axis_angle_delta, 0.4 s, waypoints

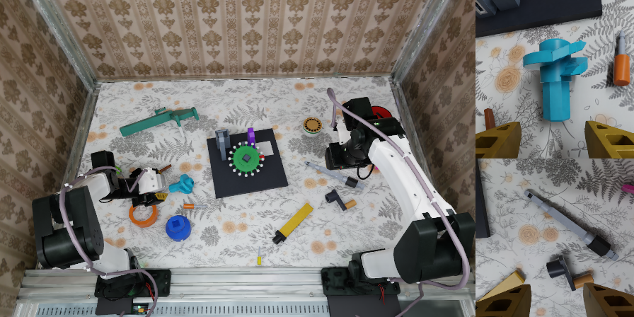R 284 -261 165, 26 4 -96, 11 -99 -1, 36. L 269 247 55, 33 -69 -64, -94 -22 -25, 44. Camera -161 0 965, 50 2 -87, 0 -100 -2

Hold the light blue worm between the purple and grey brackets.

right position: 0.0 0.0 0.0; rotation: -0.14 0.39 0.91 0.3; gripper: 3.7
left position: -0.1 -0.4 0.0; rotation: -0.90 -0.28 -0.34 1.5; gripper: 4.3
